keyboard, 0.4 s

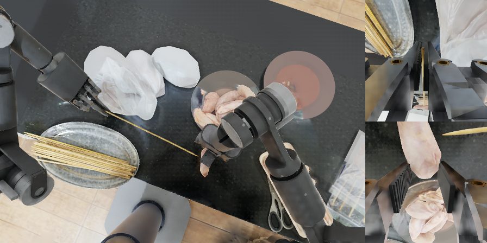R 80 716 49, 0 100 -2, -84 0 54, 31. L -227 722 159, 40 84 -35, 43 17 89, 3. Camera 832, 0 99 17, 100 0 0

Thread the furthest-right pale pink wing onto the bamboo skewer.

R> a20 w6 x12 L> x3
